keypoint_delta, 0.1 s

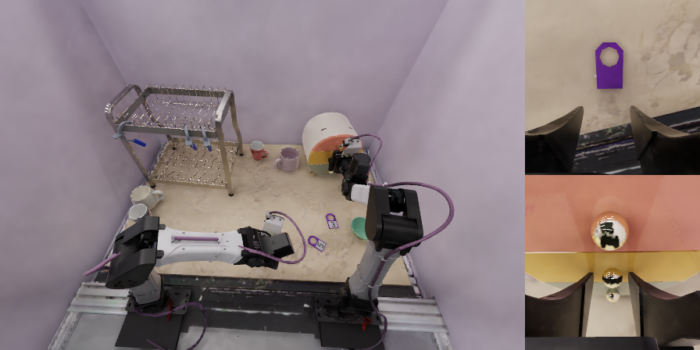R 315 659 624, -7 19 98, 100 2 7, 45. L -1 743 238, 14 87 47, 95 2 -32, 60. Camera 801, -1 78 63, 100 1 0

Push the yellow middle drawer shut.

R501497501504496502495495501 L500500500496500501504500499
